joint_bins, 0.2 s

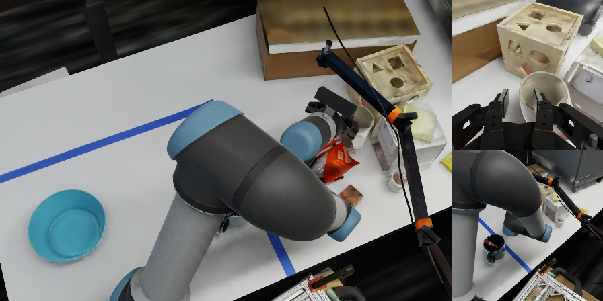R joints -246 -60 123 -205 -86 -3, 405 -525 124, 39 -68 -62, -87 -50 0, 34. Camera -128 6 1235, 44 -19 -88, -39 -92 0

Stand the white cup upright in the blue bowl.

128 135 122 127 128 128 101
